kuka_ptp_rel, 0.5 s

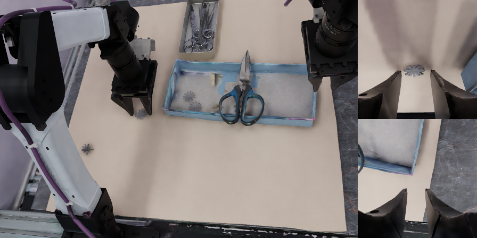R joints 36 112 98 -58 4 25, 331 -57 125, 27 13 -96, 21 -98 -7, 28. L joints 5 110 71 -49 0 0, 301 333 17, -1 0 -100, 10 -100 0, 39. Camera -82 -29 703, 45 32 -84, 24 -94 -23

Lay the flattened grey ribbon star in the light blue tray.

L: PTP_REL {A1 0.08, A2 0.05, A3 0.25, A4 -0.33, A5 0.38, A6 0.34}
L: GRIP(26.2)
